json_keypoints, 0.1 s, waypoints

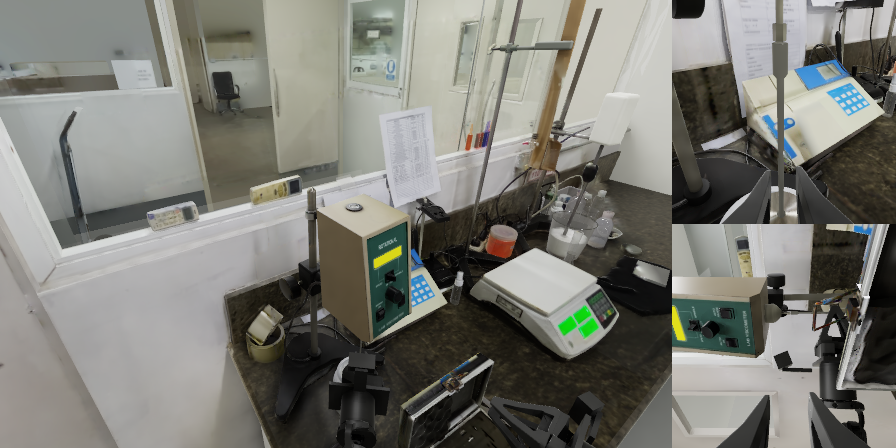R 439 -171 231, 70 71 0, -1 1 -100, 23. L 596 13 147, 99 -11 -3, -11 -99 -2, 16. Base. Camera 150 59 690, 88 0 -48, 0 -100 0
{"right": {"points": [354.1, -256.6, 230.7, 438.8, -171.6, 252.3, 438.6, -171.3, 209.0]}, "left": {"points": [476.7, 25.8, 150.9, 594.0, -4.8, 146.7, 597.8, 30.7, 147.5]}, "base": [0.0, 0.0, 0.000]}

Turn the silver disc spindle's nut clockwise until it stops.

{"right": {"points": [353.6, -256.0, 229.9, 438.7, -171.5, 252.5, 438.3, -170.9, 208.1]}, "left": {"points": [476.6, 25.6, 150.0, 594.0, -5.1, 147.2, 597.8, 31.1, 147.8]}, "base": [0.0, -0.1, 0.000]}
